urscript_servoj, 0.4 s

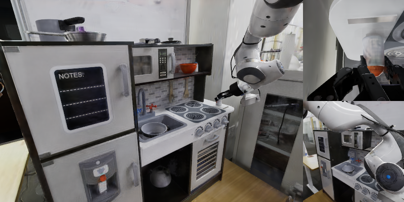R joints -24 54 -19 -88 112 144 -122, 657 -471 51, 80 -8 -60, 10 100 0, 31. Camera 165 344 331, 80 -52 -31, -56 -83 -4
servoj([-0.4187, 0.9398, -0.3358, -1.5371, 1.9487, 2.5124, -2.1368])
rq_move(164)

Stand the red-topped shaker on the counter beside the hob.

servoj([-0.4318, 0.9891, -0.3271, -1.4744, 1.9943, 2.5236, -2.1502])
rq_move(255)
